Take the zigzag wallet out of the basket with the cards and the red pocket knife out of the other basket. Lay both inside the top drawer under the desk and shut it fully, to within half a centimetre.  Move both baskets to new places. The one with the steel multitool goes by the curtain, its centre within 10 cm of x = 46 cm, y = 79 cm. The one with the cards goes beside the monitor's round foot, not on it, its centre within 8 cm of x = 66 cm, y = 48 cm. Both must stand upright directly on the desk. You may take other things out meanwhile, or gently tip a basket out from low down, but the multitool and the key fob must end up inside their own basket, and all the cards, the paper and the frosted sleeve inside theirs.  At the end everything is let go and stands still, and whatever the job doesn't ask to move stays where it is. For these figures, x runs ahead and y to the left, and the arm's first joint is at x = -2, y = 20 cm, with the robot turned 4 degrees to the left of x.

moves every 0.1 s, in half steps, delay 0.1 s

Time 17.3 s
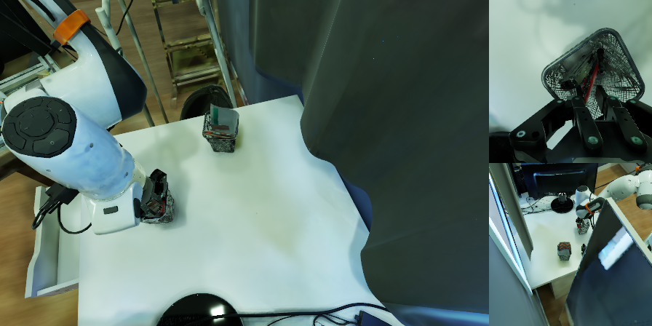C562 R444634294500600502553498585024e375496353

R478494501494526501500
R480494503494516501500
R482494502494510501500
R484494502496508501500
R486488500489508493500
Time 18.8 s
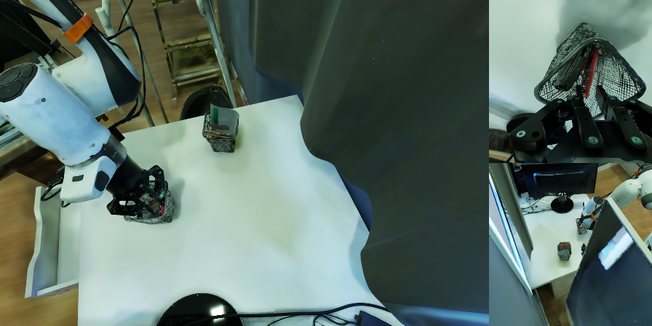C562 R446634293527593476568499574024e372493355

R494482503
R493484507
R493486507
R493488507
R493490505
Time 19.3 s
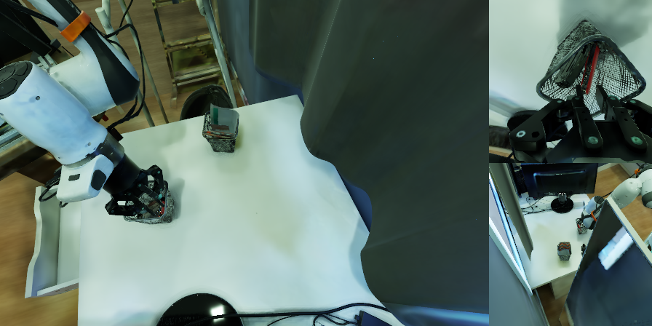C562 R446633293528593476567499574024e372492354

R496494502
hold
hold
hold
R502504498
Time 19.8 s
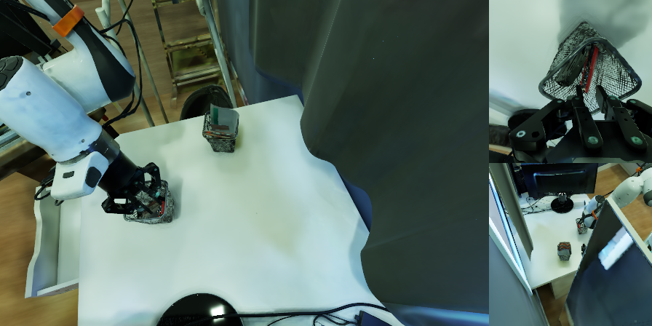C562 R445631294529593476567498574024e370491354

R502504498
R502504498
R502504498
R502504498
R502504498
R502504498
R502512498
R501518496
R503524496
R505528493
R509528493
R513530490
R513522490
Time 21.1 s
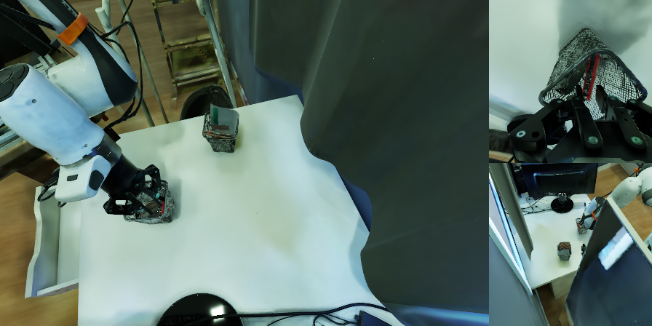C562 R444635294528593477567498574024e372492352

R513516492
R513508492
R511504495
R512502496
R512502496
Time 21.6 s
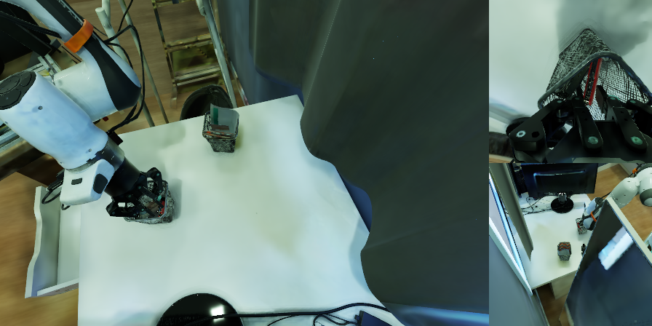C562 R444637293528593477567499574024e373494350

R510502497
R506504497
R504502498
hold
hold
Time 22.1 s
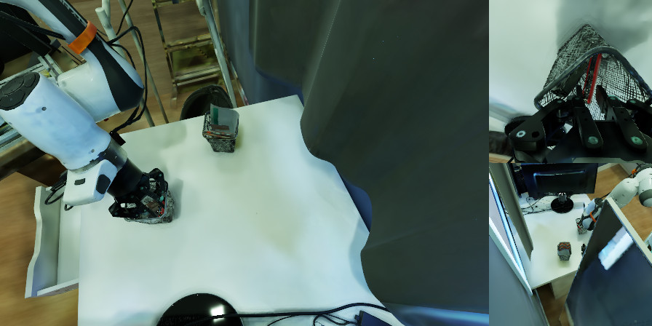C562 R446637293529593476567499574024e374495350

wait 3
R498506498
R500514498
R500514498
R500512500
R502508500
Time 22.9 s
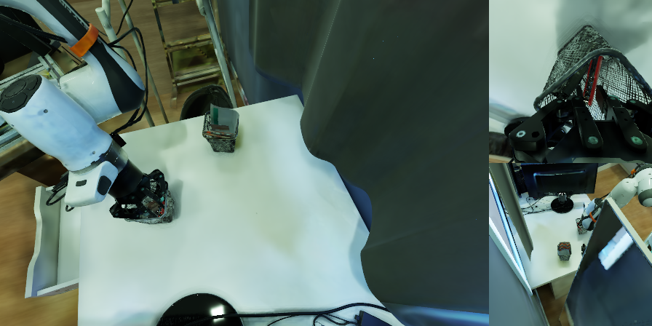C562 R446638293529593476567499574024e374495350

R500506502
R500506502
R500506502
R500508502500500500476
R500508502500500500476
R500506500500500500480
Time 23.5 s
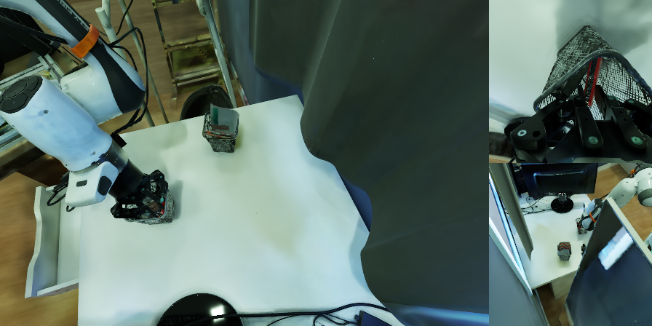C562 R446639293529593476567499574019e374496349

R500506500502500500483
R498506500502500500483
R498506500502500502483
R494494503
R489482505
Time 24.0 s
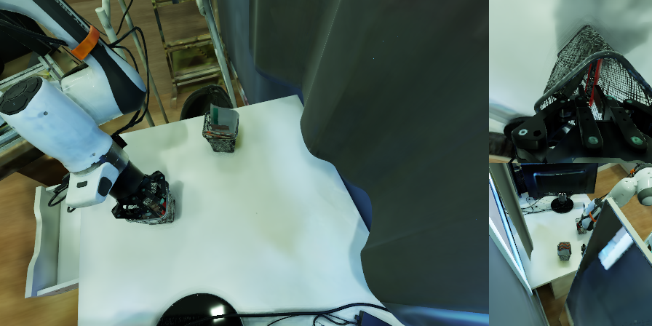C562 R446639292530592476567498574018e374496348

R487470508
R483458510
R481442512
R478428517
R480408517
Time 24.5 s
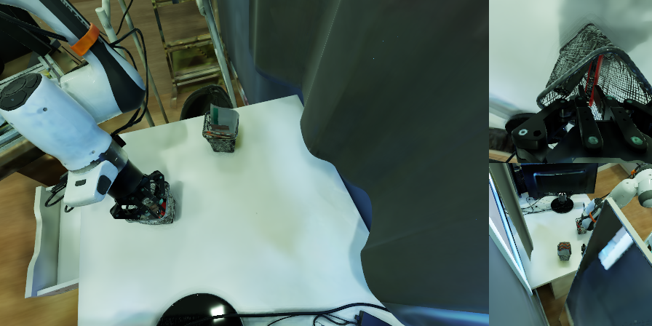C562 R446636291529592474566500575018e373495352

R480394519506502499490
R482376518508502499490
R480366521508502499490
R479368523510504501490
R475374525512504500490
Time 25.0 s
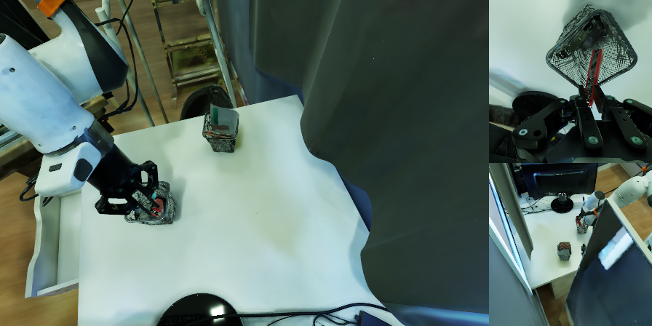C562 R448619290530591472565502576018e366487360

R471400526512504502490
R469424526512504502490
R467456524512504502490
R469478524512504502490
R469492522510504503490
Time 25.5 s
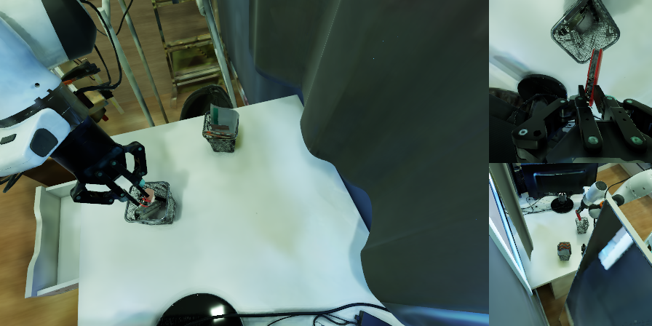C562 R449603290531591473565501576018e357480365

R471496522510504503490
R473496522510504503490
R475496521510504503490
R480494519510504501490
R486492514508502499490
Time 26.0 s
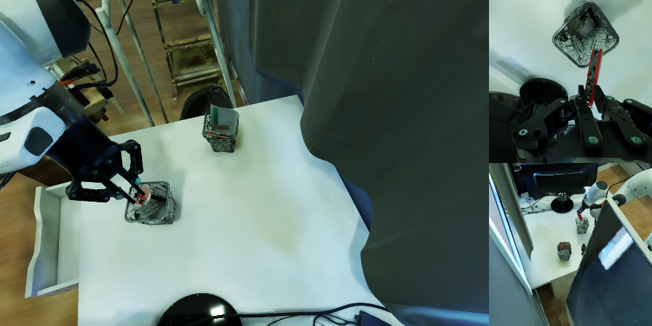C562 R446603291529592474566501575018e355478365

R493494509
R499496504
hold
R504502498
R503504496
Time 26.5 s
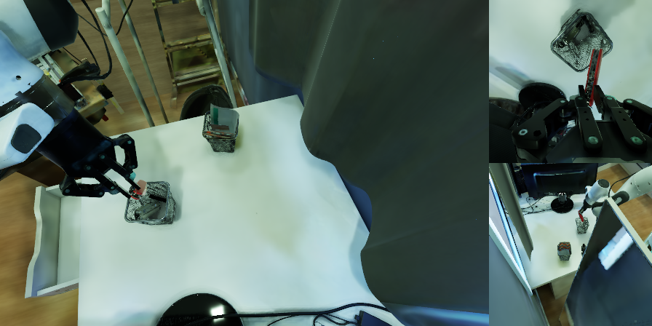C562 R444602293529593477567497575018e352476363

R503504496
R503504496
R503504496
R503504496
R503504496
R503504496
R503502496
R506500497
R508498497
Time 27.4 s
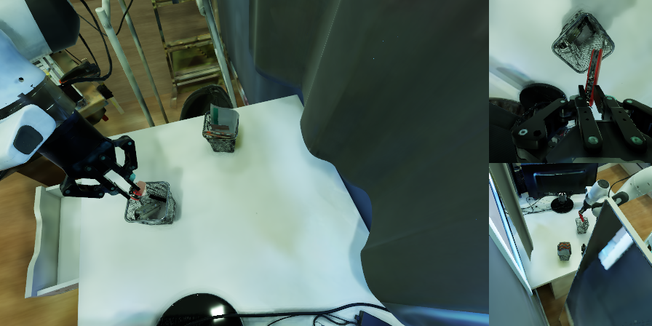C562 R444602293529593477567498575018e352477363

R506496497
R504498498
hold
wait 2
R474500489504506503490
R451500482509512505490
